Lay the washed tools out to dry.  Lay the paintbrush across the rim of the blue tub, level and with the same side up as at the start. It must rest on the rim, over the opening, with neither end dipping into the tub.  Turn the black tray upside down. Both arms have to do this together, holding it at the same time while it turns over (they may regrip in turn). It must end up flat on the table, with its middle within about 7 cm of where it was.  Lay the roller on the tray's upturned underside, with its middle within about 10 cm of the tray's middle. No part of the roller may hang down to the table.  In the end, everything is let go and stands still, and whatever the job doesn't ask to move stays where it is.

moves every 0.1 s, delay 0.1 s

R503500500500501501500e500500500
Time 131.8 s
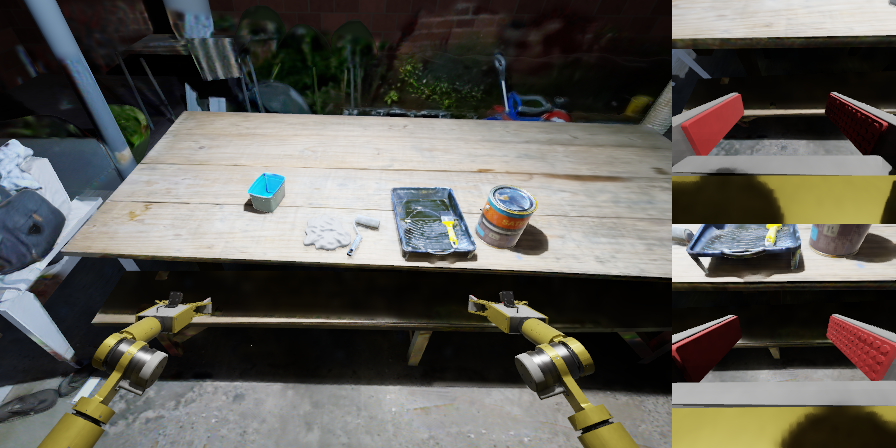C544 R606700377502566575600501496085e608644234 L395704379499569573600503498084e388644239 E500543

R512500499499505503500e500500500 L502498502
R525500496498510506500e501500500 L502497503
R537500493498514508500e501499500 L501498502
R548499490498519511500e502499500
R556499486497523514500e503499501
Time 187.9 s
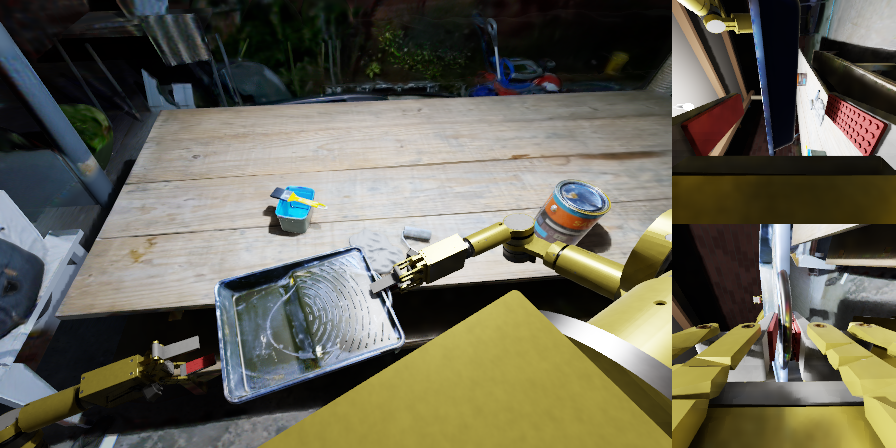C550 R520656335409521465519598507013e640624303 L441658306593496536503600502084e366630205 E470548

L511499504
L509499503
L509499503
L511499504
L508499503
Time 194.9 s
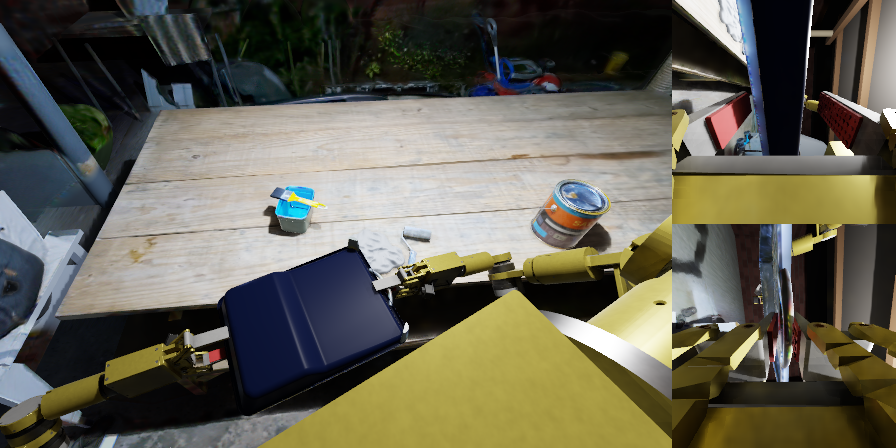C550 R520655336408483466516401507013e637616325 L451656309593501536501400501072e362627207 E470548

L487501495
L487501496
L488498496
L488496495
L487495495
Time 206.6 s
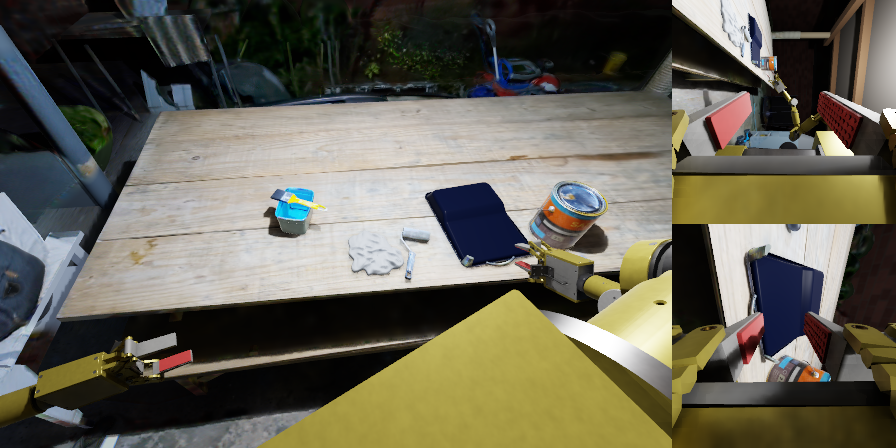C549 R627684384486561578489421560044e628615241 L432645304593501537501400501072e351616201 E470548

L500502500
hold
hold
hold
hold
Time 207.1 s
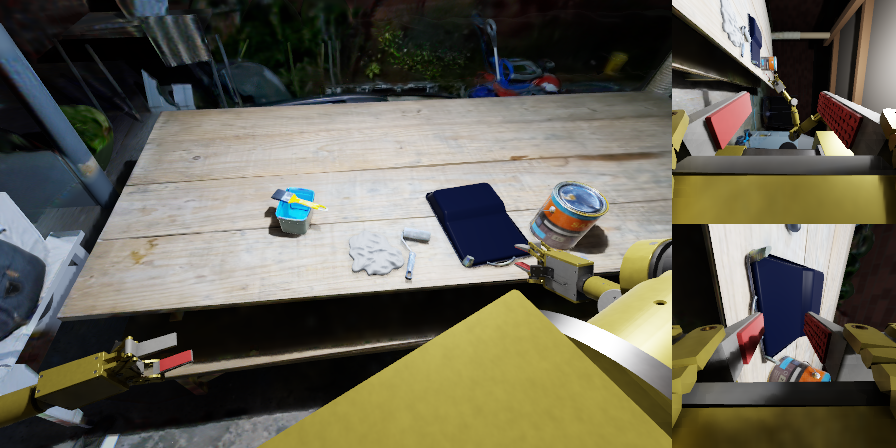C549 R627684383486561578490421560044e628616241 L432645304593501537501400501072e351617201 E470548

hold
R494502502499499500500e500501503
R479507506498497503500e501506509
R458513511498494506500e502512518
R438518516496490508500e502517528
R419521518494486509500e502521538
R405519518494484509500e502522546
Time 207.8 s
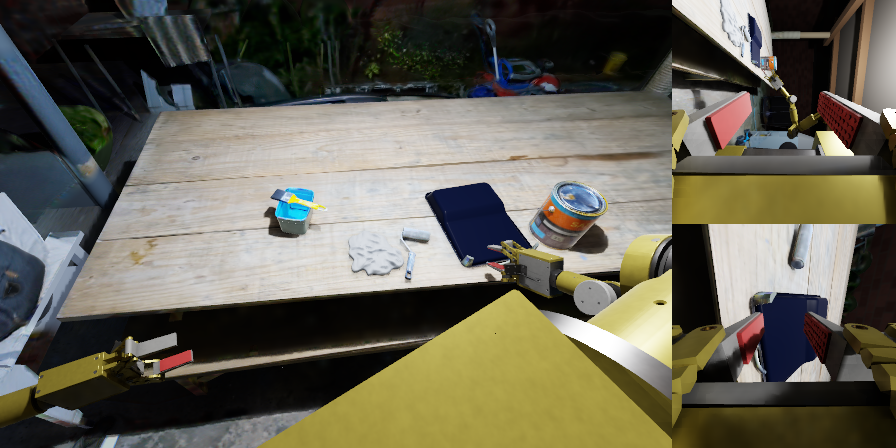C549 R607692388472564572490424564044e628621250 L432645304593501537501400501072e351617201 E470548

R394516514494481508500e500522553
R389512508493477506500e498520562
R390508502493475504500e497517569
R398505495493474500500e495511573
R412504488493474496500e493504575
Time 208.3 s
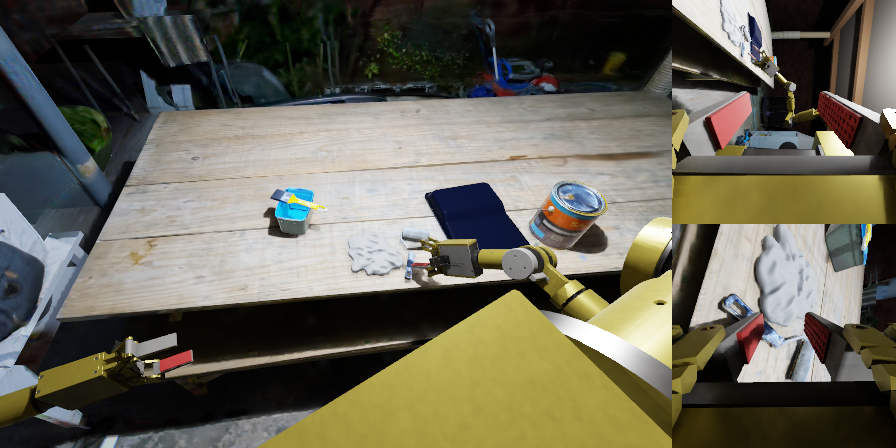C549 R551700391441567545472431567044e628631281 L432645304593501537501400501072e351617201 E470548

R429504485495474492500e492497576
R450506485497474488500e491489575
R472508489498476484500e490482572
R494508496499479480500e491475568
R513507503501482478500e492470562
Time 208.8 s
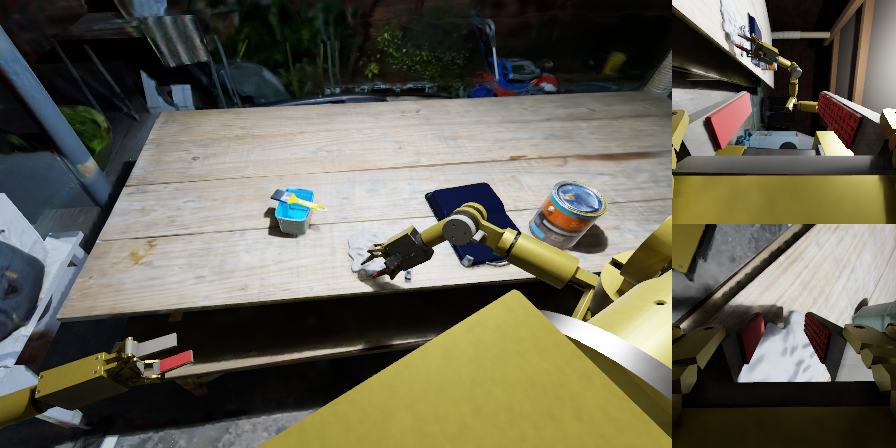C549 R523705383445583510431448551044e624627318 L432646304593501537501400501072e351617201 E470548

R530506512503485478500e494467554
R542503519503488478500e496465546
R548498524504491478500e496465540
R551494527505494479500e497467533
R549491526504496482500e498471526
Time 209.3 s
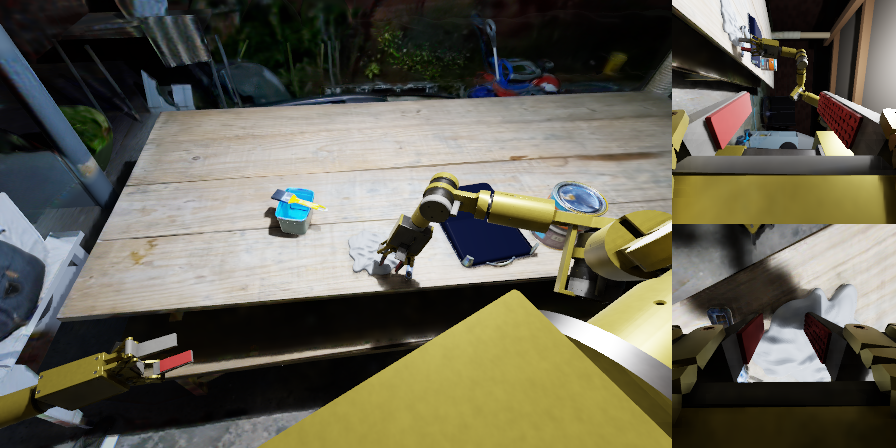C549 R542708390481598504407481530044e621611344 L432646304593501537501400501072e351617201 E470548

R542490522503498485500e499476519
R532491517503499489500e500482513
R518494510502499494500e501489507
R507498504e501495503
R501499501
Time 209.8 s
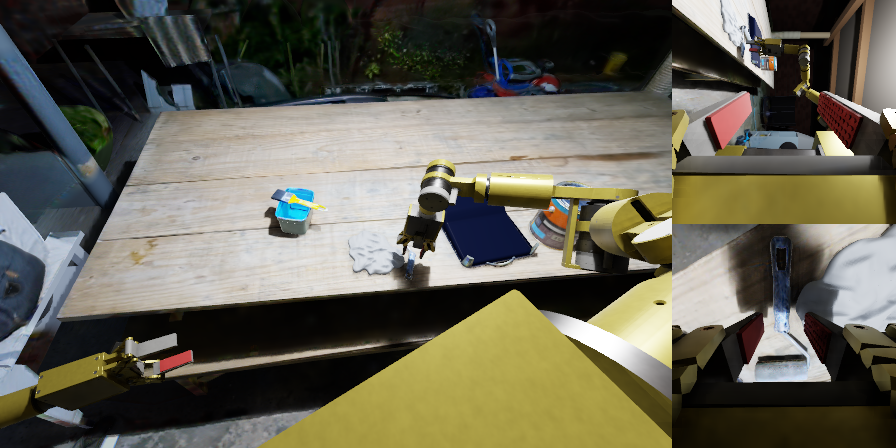C549 R559705398502600508404499526044e620601352 L432646304593501537501400501072e351617201 E470548

hold
hold
hold
R501504502500500500491
R502508503500500500491
R502509502500500500493
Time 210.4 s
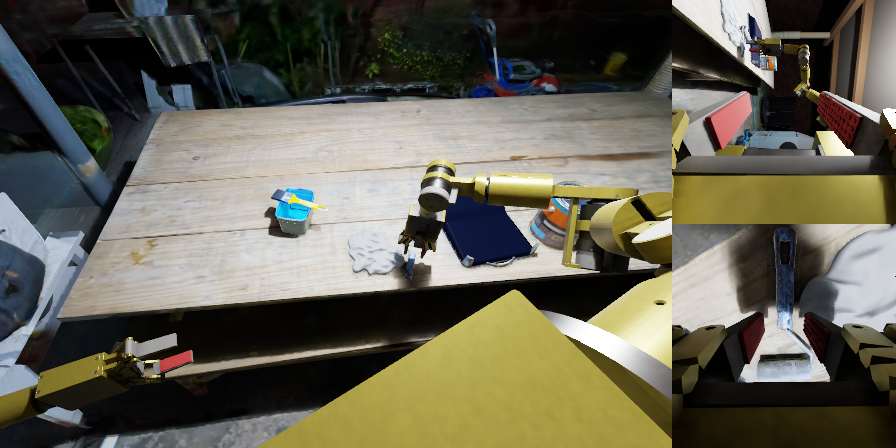C549 R560706399502600509404500527039e620601352 L432646304593501537501400501072e351617201 E470548

R501509502
R500510501
R500510501
R500508500
R500506500
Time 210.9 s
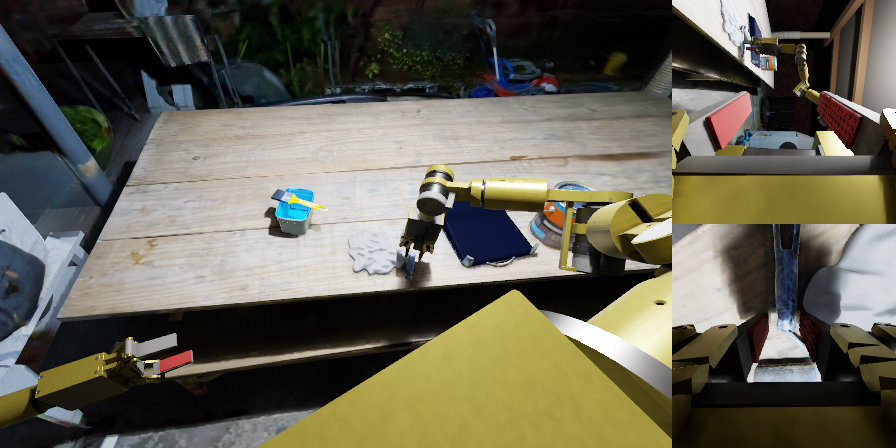C549 R560711400502600509404500527034e619603352 L432646304593501537501400501072e351617201 E470548

R500504500
R500503500
R500501500500499500479
R500500500500499500479
R499500500500500500484
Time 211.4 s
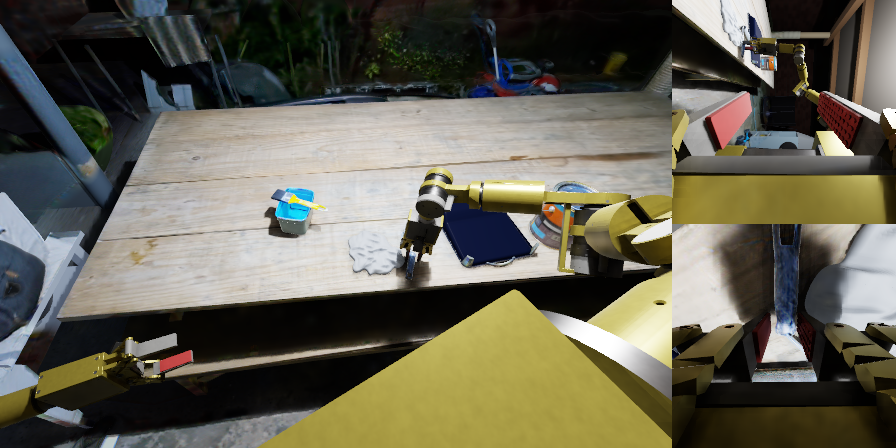C549 R560712400502600509404500527026e618604351 L432646304593501537501400501072e351617201 E470548

R500500499500500500490
R500499499500500500490
R500499500500500500490
R500490500
R500480500
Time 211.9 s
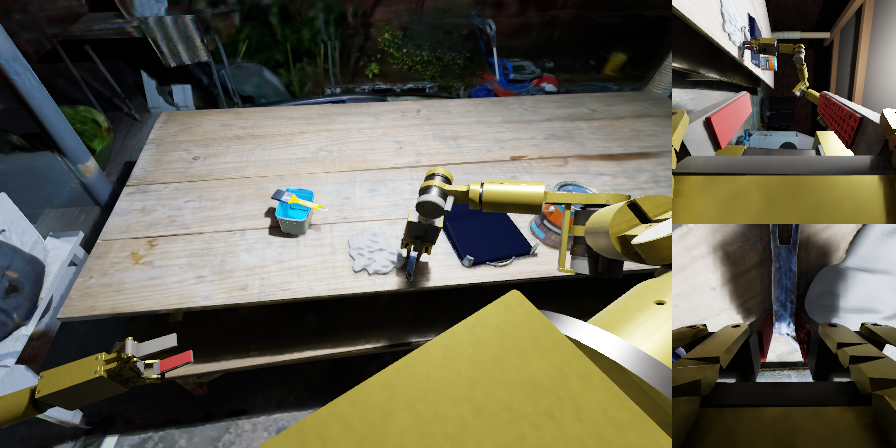C549 R560712400502600509404500526024e619603352 L432646304593501537501400501072e351617201 E470548

R500464501
R499452501
R500448502
R500449502
R500470502
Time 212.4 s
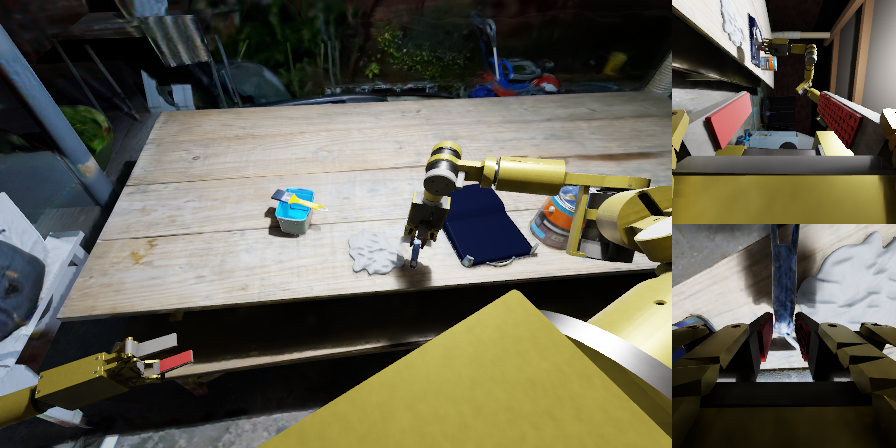C549 R560692399502600508403500526024e623596354 L432646304593501537501400501072e351617201 E470548

R499491502
hold
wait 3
R503499503500502500490e501500499
R509500512501508501490e503503496
R519501524502515502490e506506493
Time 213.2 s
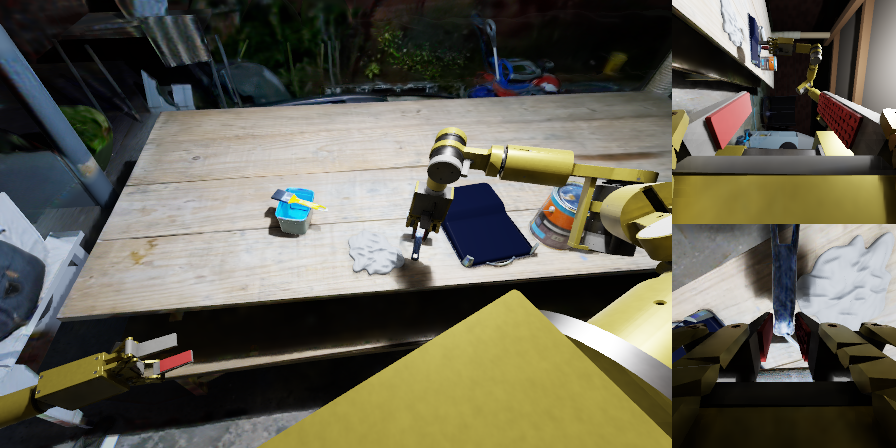C549 R561686401502600509404499529024e624593355 L432646304593501537501400501072e351617201 E470548

R531502532503522503490e508509490
R543503535503528503490e509512486
R554505533502532503490e509514484
R563507528502534503490e510514483
R570510521501534502490e510513482
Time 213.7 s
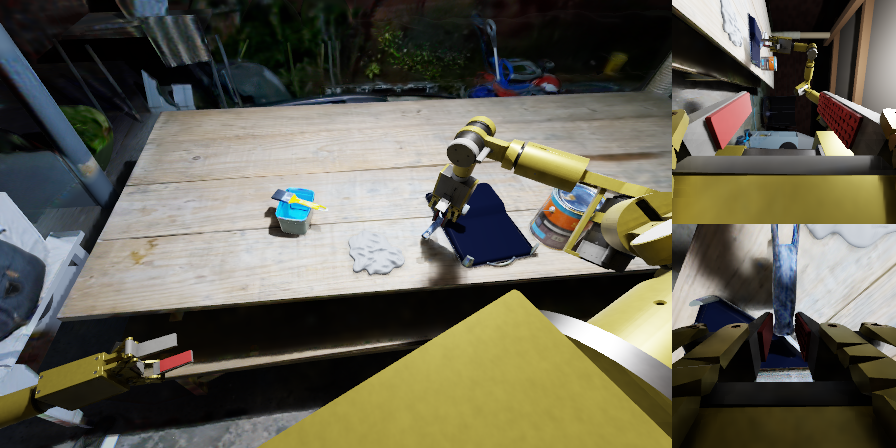C549 R583688418502599513429492570024e628599348 L432646304593501537501400501072e351617201 E470548

R571511512500533502490e509512482
R567511504500530502490e509512482
R559511498500525501490e508509484
R546509496500520501490e506507488
R527505496500512501490e503504492
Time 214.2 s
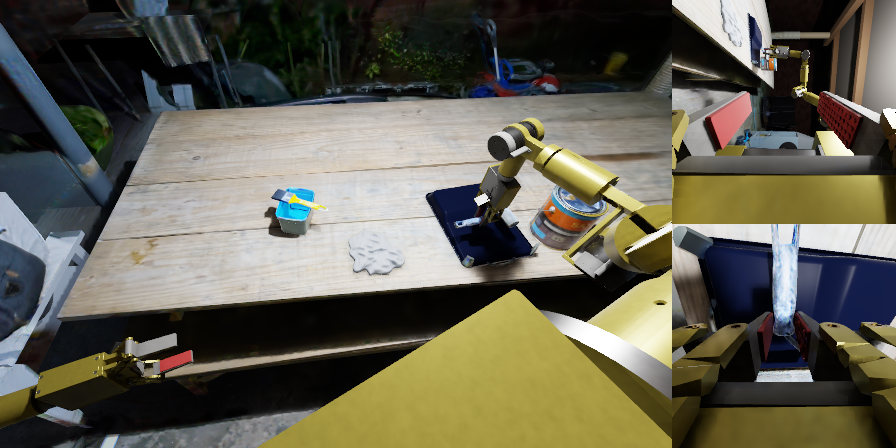C549 R617693422506599512476490596024e633604340 L432646304593501537501400501072e351617201 E470548

R510502498500504501490e501501497
R502500499
hold
hold
hold
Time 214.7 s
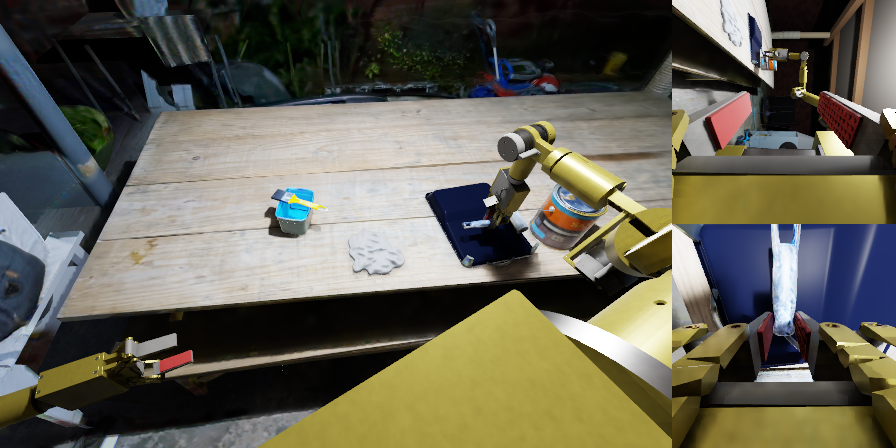C549 R622694421506599511483490598024e634606338 L432646304593501537501400501072e351617201 E470548

hold
R499505500
R499510499
R499512499
R499513499499501500490
R499513499
R498512500
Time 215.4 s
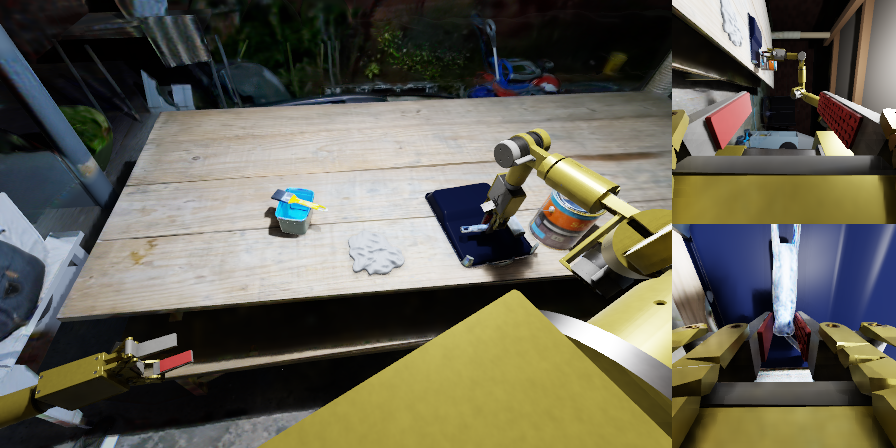C549 R621700421506599510484491598024e632607338 L432646304593501537501400501072e351617201 E470548

R499512499
R499512499
R500509500
R500506500
R500504500
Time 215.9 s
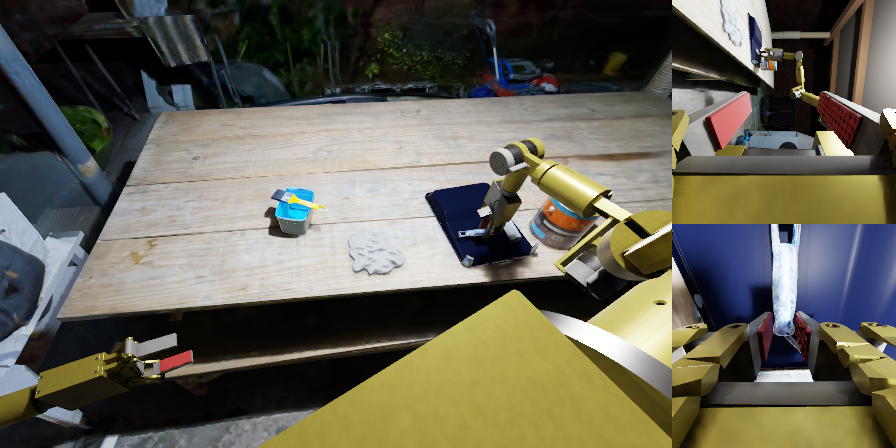C549 R621706421506599510484491598024e630609338 L432646304593501537501400501072e351617201 E470548

R500503500
R500501500500500499523
R499500500500500500523
R499500500500500500519
R500499500500500500505
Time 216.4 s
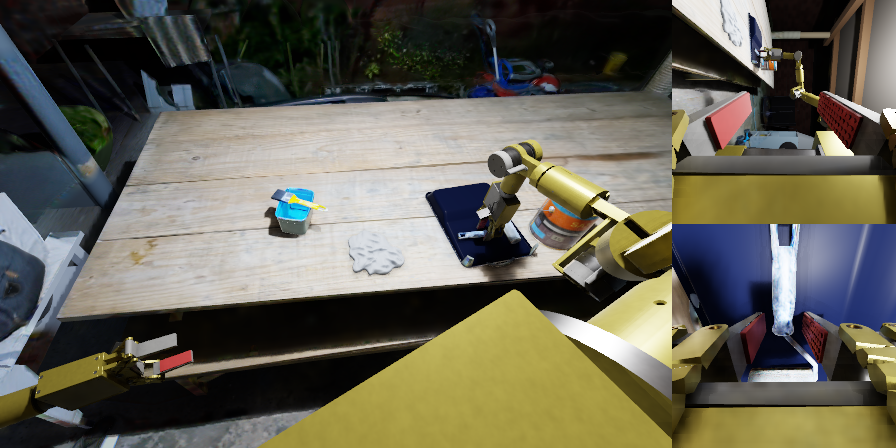C549 R621707421507599510484491598043e630609338 L432646304593501537501400501072e351617201 E470548

hold
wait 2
R500490500
R500480500
R500467500
R500458500
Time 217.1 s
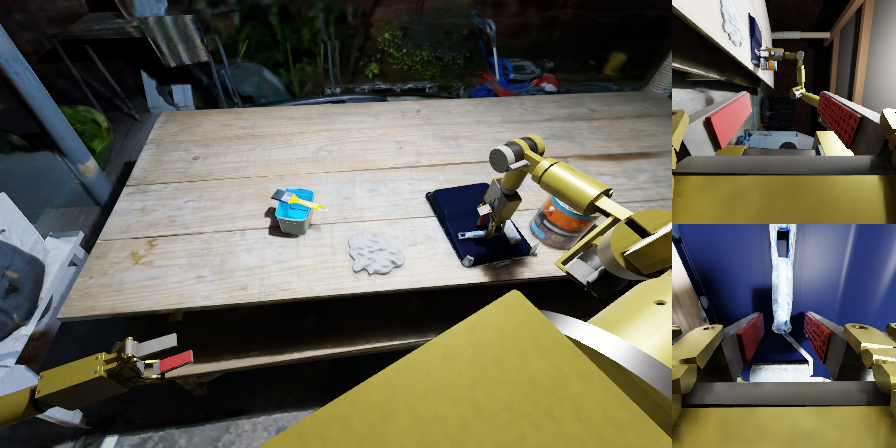C549 R620701420506599510484491598045e631608338 L432646304593501537501400501072e351617201 E470548

R500455500
R499455499
R499455498
R498455498
R497455498
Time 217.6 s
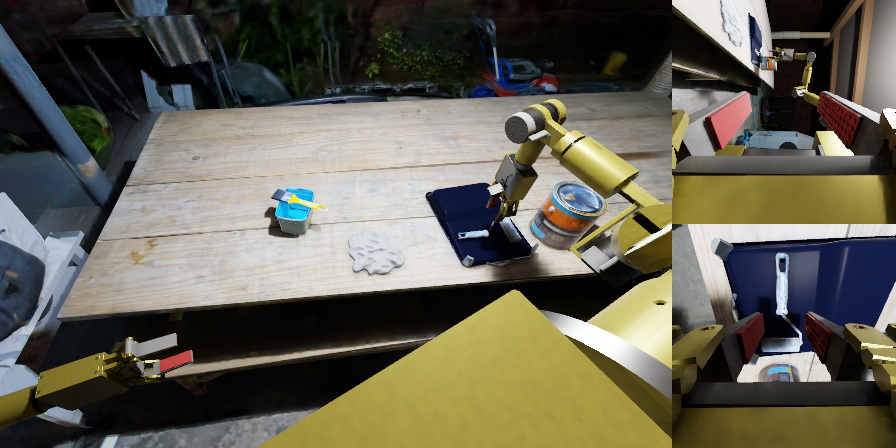C549 R620679419506599510484492598045e636602339 L432646304593501537501400501072e351617201 E470548

R497455497
R499474498
R500492501
hold
hold
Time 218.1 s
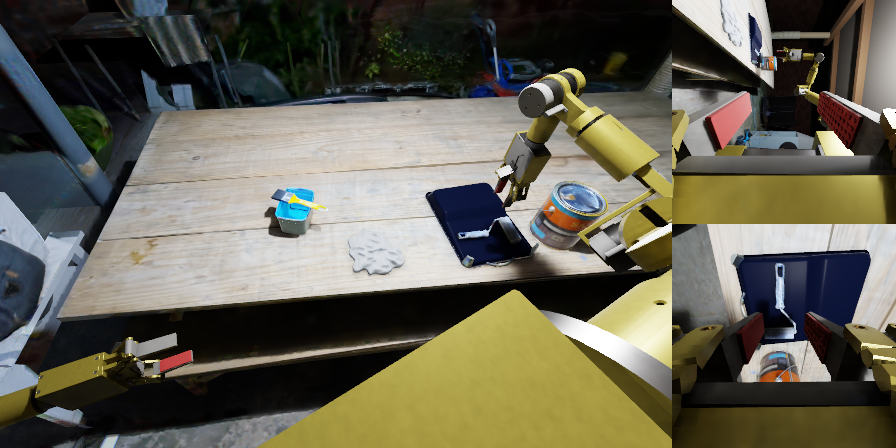C549 R619664418506599511484491598045e638597341 L432646304593501537501400501072e351617201 E470548

hold
hold
hold
hold
hold
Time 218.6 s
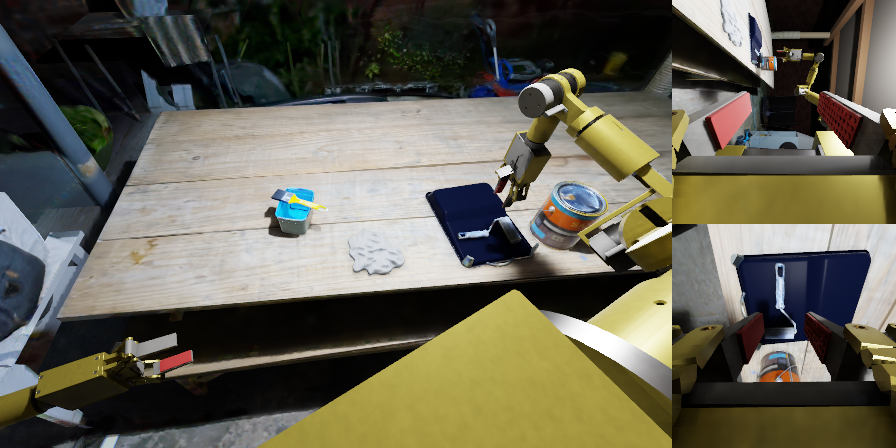C549 R619664418506599511484491598045e638597341 L432646304593501537501400501072e351617201 E470548

hold
hold
hold
hold
hold
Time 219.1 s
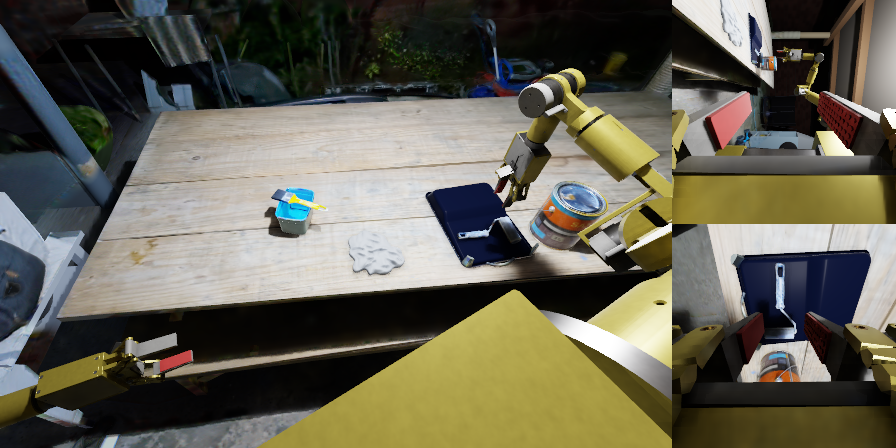C549 R619664418506599511484491598045e638597341 L432646304593501537501400501072e351617201 E470548

done
